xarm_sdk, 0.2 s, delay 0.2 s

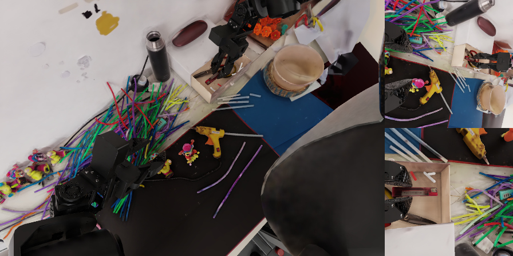R 420 -171 64, 1 38 -92, 100 -3 0, 17. L 318 186 211, 14 -70 -70, -98 -20 0, 46. Camera 159 195 754, 23 -21 -95, -68 -73 0
right.set_servo_cartesian([419.7, -171.1, 63.6, 179.8, -22.4, 88.4])
right.set_gripper_position(156)
left.set_servo_cartesian([318.1, 186.4, 210.6, 180.0, -45.5, -78.6])
left.set_gripper_position(428)

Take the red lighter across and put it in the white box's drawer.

right.set_servo_cartesian([418.0, -171.6, 18.4, 180.2, -22.2, 88.2])
right.set_gripper_position(0)
left.set_servo_cartesian([304.3, 260.5, 212.7, 179.7, -45.0, -72.9])
left.set_gripper_position(463)
